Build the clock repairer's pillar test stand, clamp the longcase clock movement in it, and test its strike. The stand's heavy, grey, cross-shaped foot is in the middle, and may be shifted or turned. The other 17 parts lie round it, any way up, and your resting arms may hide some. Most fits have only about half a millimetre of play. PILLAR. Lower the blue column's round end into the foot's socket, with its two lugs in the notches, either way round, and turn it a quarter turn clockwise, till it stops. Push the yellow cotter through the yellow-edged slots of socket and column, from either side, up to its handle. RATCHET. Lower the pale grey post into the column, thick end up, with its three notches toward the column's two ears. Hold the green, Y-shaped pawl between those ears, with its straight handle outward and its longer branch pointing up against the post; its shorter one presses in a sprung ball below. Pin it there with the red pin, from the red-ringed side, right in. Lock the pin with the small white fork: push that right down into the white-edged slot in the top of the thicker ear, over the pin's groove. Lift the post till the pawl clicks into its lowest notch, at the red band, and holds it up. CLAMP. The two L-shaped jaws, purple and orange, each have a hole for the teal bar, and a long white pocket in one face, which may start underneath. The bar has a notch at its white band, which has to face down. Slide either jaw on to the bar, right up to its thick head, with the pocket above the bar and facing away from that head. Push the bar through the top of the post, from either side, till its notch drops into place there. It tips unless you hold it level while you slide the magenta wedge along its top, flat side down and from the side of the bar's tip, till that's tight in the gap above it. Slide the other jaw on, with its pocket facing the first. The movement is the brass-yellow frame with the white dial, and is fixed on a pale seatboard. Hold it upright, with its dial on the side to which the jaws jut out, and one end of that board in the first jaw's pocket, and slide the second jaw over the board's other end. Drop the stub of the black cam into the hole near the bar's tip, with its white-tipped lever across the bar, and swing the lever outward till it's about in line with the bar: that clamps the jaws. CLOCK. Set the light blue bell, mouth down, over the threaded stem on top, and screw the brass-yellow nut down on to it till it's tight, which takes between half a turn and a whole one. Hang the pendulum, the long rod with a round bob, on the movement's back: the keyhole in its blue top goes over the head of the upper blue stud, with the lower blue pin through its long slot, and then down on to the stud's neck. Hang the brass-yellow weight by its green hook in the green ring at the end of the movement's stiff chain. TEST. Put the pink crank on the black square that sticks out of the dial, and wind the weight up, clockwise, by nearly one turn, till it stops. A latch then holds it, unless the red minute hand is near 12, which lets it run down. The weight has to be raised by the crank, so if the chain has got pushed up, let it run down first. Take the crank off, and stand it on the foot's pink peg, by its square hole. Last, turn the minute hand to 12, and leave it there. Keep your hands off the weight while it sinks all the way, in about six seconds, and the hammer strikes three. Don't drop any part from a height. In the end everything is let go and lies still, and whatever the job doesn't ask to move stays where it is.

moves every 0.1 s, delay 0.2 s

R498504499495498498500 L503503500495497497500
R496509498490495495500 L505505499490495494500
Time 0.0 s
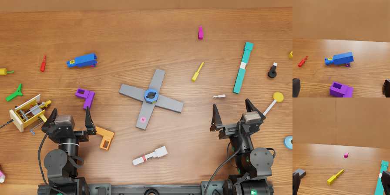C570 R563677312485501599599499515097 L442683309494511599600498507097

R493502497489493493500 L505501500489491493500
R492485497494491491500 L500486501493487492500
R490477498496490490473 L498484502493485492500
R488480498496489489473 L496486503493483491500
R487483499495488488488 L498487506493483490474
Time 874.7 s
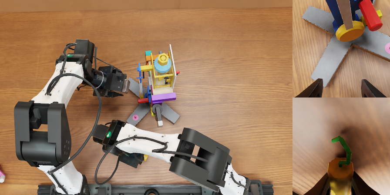C570 R495724277523597490540500592024 L480705333564577504483519403045

hold
hold
R501500500500500500522
R501500500500500500522
R501500500500500500517
hold
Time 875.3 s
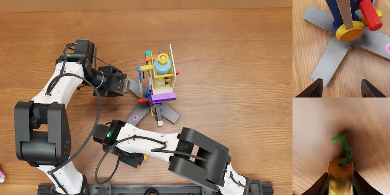C570 R496725277523597490540500592036 L480705333564577504483519403045

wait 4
R498489501
R496479502
R493465503501500501512
R488454505501500503512
R489464505502500505505
R491477503503500506500
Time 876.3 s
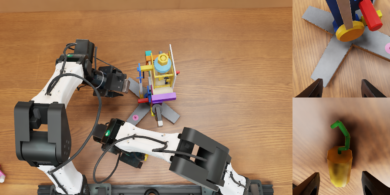C570 R497721277527595488540500592053 L480705333564577505483519403045

R496486501502501505500
R497488501502501504500
R498488500502500504500
R498488500502500503500
R498489500502501503500
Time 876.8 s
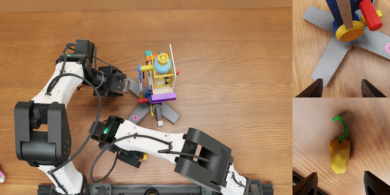C570 R496717277526596489540500591056 L480705333564577505483519403045

R497489501502501503500
R497489501502501503500
R497491501502501503500
R498494501
R499498500
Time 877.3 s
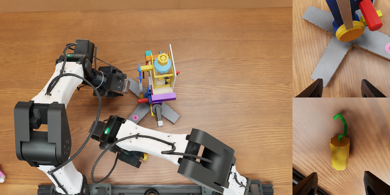C570 R496716277525596489540500591056 L480705333564577505483519403045

hold
hold
hold
R502509498
R504516497
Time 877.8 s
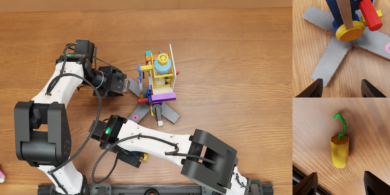C570 R496714277523597490541500591056 L480705333564577505483519403045

R506516496
R505515496
R504514497
R504514497
R504513497
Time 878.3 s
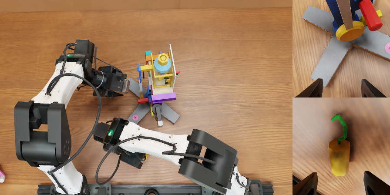C570 R497719277522597490542500591056 L480705333564577505483519403045

R503510498
R504510498
R504512497
R504513497
R504512497
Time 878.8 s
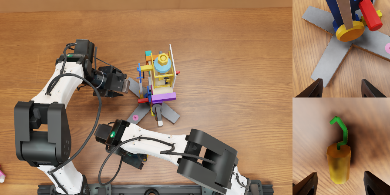C570 R498722277521597490542500591056 L480705333564577505483519403045

R504510498
R503508498
R503507498
R502507498
R502507498
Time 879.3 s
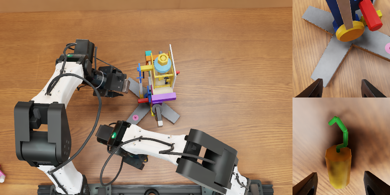C570 R498723276521597490542500591056 L480705333564577505483519403045

R502507498
R503507498
R503506499
R502504499
R501502499
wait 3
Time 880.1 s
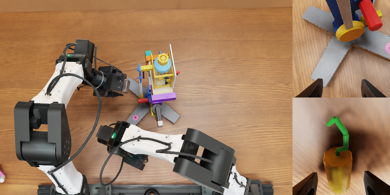C570 R499725276523597490542500591056 L480705333564577505483519403045

hold
R500500500500499500460
R500500500500499500460
R500500500500499500467
R500500500500499500477
R500500500500499500477
R500500500500500500477
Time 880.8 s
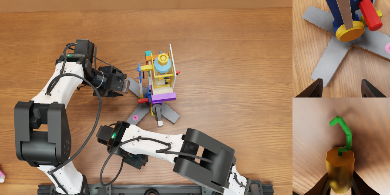C570 R499725276523597489542500591024 L480705333564577505483519403045

R500493500
R500487500
R498482501
R498476501
R493478503501500503490
R489480505502500506490
R488481505503500506490
R489482505502500506490
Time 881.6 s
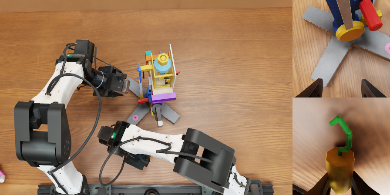C570 R501724275527595488542500591024 L480705333564577505483519403045

R489482505502500506490
R489482505502500506490
R490483504502500506490
R493487503502500504490
R496493502
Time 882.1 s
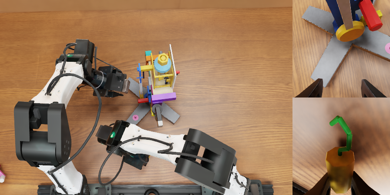C570 R500721276525596489542500591024 L480705333564577505483519403045

hold
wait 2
R496501507499504505490
R490502513499508510490
R482497517499509517490
R480491519499509521490
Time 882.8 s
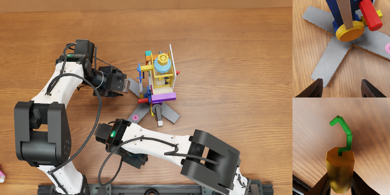C570 R497719277520597490543500590024 L480705333564577505483519403045

R479485514499506522490
R479483510499504522490
R478481508500502522490
R479479509500501522490
R480475510501500522490
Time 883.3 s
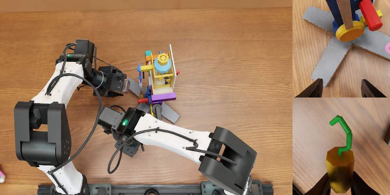C570 R486712286488599494548511587024 L480705333564577505483519403045

R481472510502499522490
R482469509502498522490
R483467509503497523490
R485464509504496523490
R487463509504496522490
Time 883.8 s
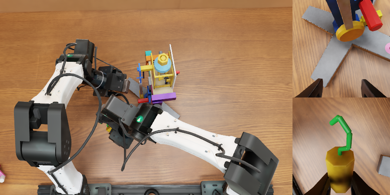C570 R475698292456590502543519588024 L480705333564577505483520403045

R491460510505496522490
R494458511506496522490
R502454513507496522490
R507451514508496521490
R513449514509496521490
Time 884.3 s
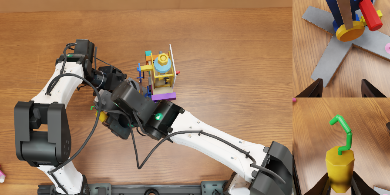C570 R469679299430571510534521592024 L480705333564577505483520403045

R516448512510496521490
R520450509512496520490
R522452507513495519490
R525455507514497517490
R527457508515498515490
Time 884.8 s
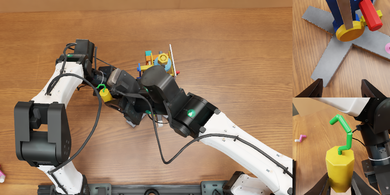C570 R475654306412544520529514595024 L480705333564577505483520403045

R529462511516501512490
R531466515518504511490
R530477520517506509490
R530487524516508506490
R522497521511506503490
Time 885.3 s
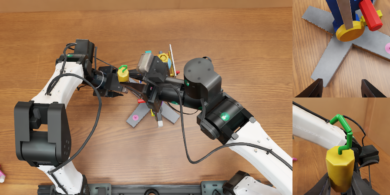C570 R487633312407517532532496595024 L480705333564577505483520403045

R523500522511507502490
R527498523514508503490
R525499520512507502490
R527501520512508501490
R529502522513509500490
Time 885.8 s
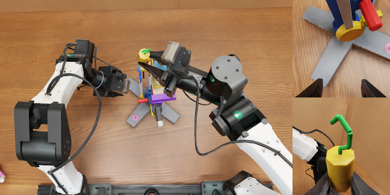C570 R498626322411503546544480587024 L480705333564577505483520403045

R527505521511509500490
R525513524508509498490
R525521527506509497490
R527527533506510497490
R517527527502507497490
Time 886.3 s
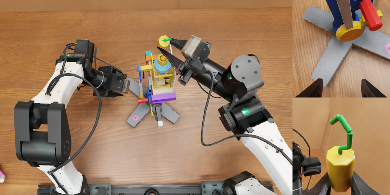C570 R509624330418493557556467576024 L480705333564577505483520403045

R514538528497505495490
R515541529497505495490
R519546533497507495490
R513540524496505496490
R513542521495504496490
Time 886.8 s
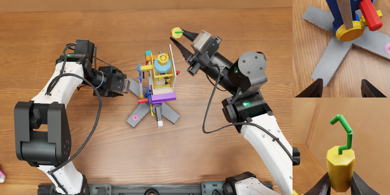C570 R517630340424492564562461568024 L480705333564577505483520403045

R515543521496504496490
R517549523494504496490
R514558519491502496490
R510559514491500496490
R508559510491498496490
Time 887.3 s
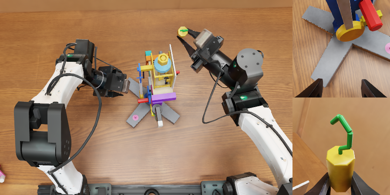C570 R523640347428497569564460565024 L480705333564577505483520403045

R506547507493498497490
R504548502492496498490
R503550498492495499490
R502559496489494499490
R502551496490495499490
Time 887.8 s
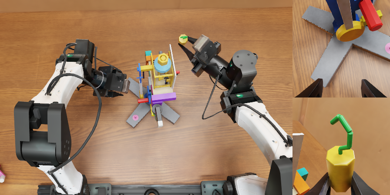C570 R525657351427506569562463569024 L480705333564577505483520403045

R500549492489495499490
R500548488490494500490
R499555485488493500490
R500547488489495500490
R498544484489494501490
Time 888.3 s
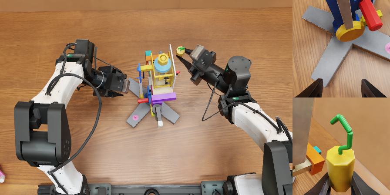C570 R525672349424514564558470576024 L480705333564577505483520403045

R497543480489492502490
R496550476487491502490
R494552470485490502490
R492547467485489503490
R491542466486489503490
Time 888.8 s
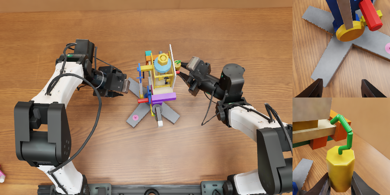C570 R524686344420521556552480583024 L480705333564577505483520403045

R492532473489491503490
R492528473490491503490
R493525474491492503490
R493526473490492503490
R493525474490492503490
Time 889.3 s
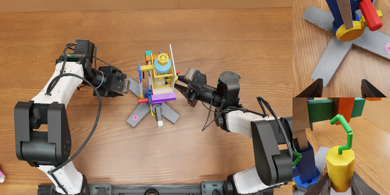C570 R522696336415525547546490588024 L480705333564577505483520403045

R493522476491492503490
R494519479493493503490
R493518481494495503490
R491518482494496502490
R490520482493496502490
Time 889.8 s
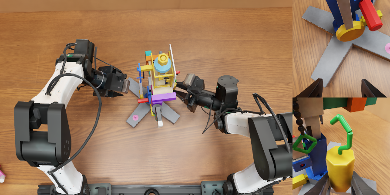C570 R522700333413526542542494591024 L480705333564577505483520403045

R491520483493497501490
R493520485493498501490
R496518486493498501490
R498517488493498501490
R499516488493499500490
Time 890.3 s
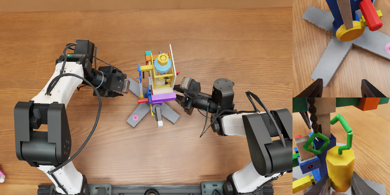C570 R518702330412525540539495592024 L480705333564577505483520403045

R499515488494499500490
R499514488494499501490
R499514488494498501490
R499512491495498501490
R498506493497498501490
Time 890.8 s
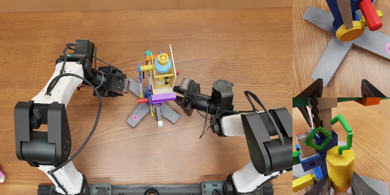C570 R518703330412526540540496592024 L480705333564577505483520403045

R498501495
R498500497
hold
hold
hold
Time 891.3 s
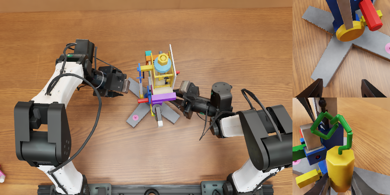C570 R518706327411527537539500592024 L480705333564577505483520403045

hold
hold
R499502500
R497504499
R495506498
R495507498
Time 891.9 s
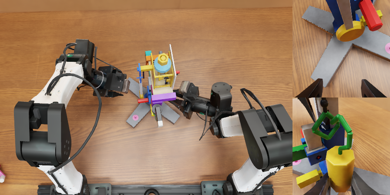C570 R518706327411526537538500592024 L480705333564577505483520403045

R497505500
R498505501
R497506502
R498506502
R500505502
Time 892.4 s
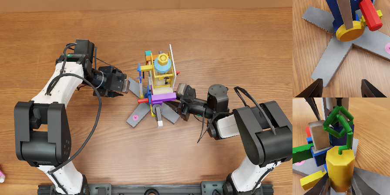C570 R515707326410525535536500593024 L480705333564577505483520403045

R502502503500503499490
R502501504
R502501504
R502501503
R501501502
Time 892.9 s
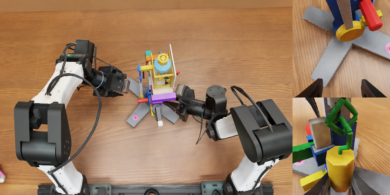C570 R515708326410526536537500593024 L480705333564577505483520403045

hold
hold
hold
hold
R500501499
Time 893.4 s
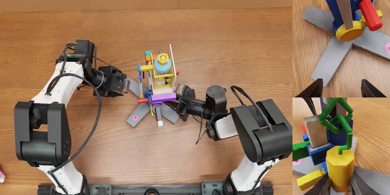C570 R515709326411526537539500592024 L480705333564577505483520403045

R500503499
R500505499
R500506499
R500504499
R500503499
R500502498
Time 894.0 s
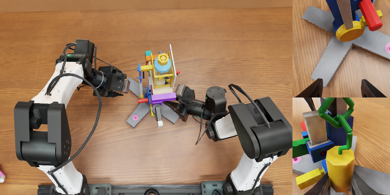C570 R515710326411526537539499592024 L480705333564577505483520403045

R500502499
R500502499
R500502499
R500502499
R500502499
R500502499
R500502499
R500502499
R500502499
hold
R500501499499500500514 L493498497497494501500
R501501500499500500512 L485496493493488503500
R501501500499500500510 L476494488490482505500
L471492486488479506500
L468493483487477506500
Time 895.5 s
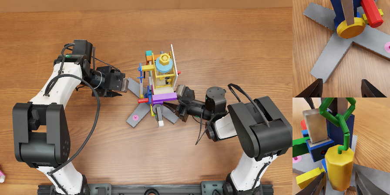C570 R515710326411526537538500592035 L477705333563578506489517402045

R502499501 L467496483486477506500
R507498500 L464497481486477506500
R511497498 L462498480486477506500
R521492493 L461498478487476507500
R530486491504501500500 L460499478487477507500
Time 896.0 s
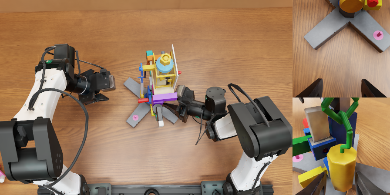C570 R515711325411527536538502593035 L464701327555583510517500401045

R522482495507500500500 L459499477487477507500
R510484498508499500500 L458501477487478506500
R503489500507498500500 L471502482490485505500
R503491501505500500500 L472502482490485505500
R503491502505500500500 L469502480490484505500
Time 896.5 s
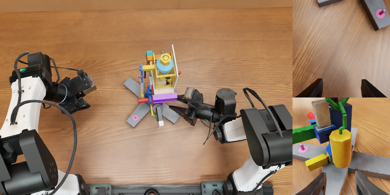C570 R522710322411528536539504592035 L449700320547588511544488411045

R504492502504501500500 L472501483492486505500
R503493502504500500500 L470501481491486505500
R502496501 L468502478490485505500
L470501482492487505500
L469501483491486506500
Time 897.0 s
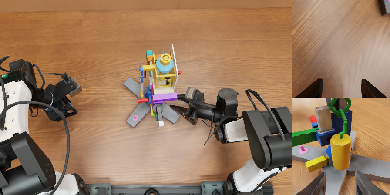C570 R523708323411527537538501592035 L436700313541591509562479425045

L466501481490485506500
L469500484492487506500
L466500485492486506500
L463501483490485506500
L467502486491487506500
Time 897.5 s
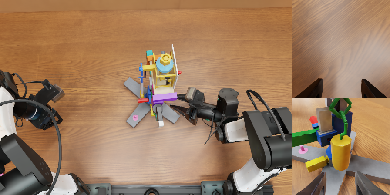C570 R523708323411526537538500593035 L425701306536593506576475440045

L466504484490486506500
L464505481488484505500
L468505483490486504500
L467506483489486505500
L465505481488485505500
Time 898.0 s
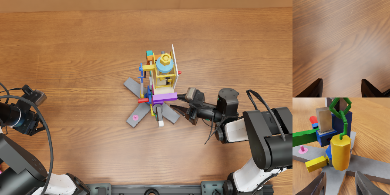C570 R523708323411526537538500593035 L411701299529596503588474461045

L469505484490487504500
L467506481489485505500
L465506479487483505500
L471505483489486504500
L470507481488485504500
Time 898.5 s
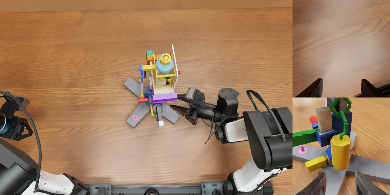C570 R523708323411526537538500593035 L401702293525597498594475479045

L467507479487483504500
L461509476485480505500
L461510474484479506500
L463510475484478506500
L464510475484477506500
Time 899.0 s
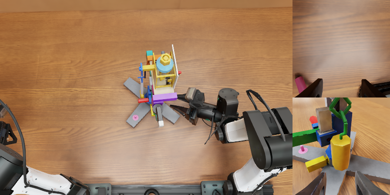C570 R523708323411526537538500593035 L386705285522597490597478507045

L467510475484477506500
L470511476484478506500
L479508482487484505500
L482508484488485504500
L483507485488485504500
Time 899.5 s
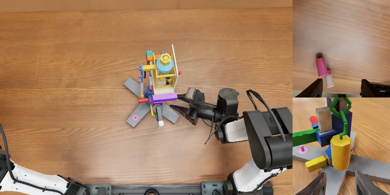C570 R523708323411526537538500593035 L374708277520596481592488537045

L483509485488485504500
L488507488491489503500
L492508490493493502500
L494509491494495502500
L495511491494496501500
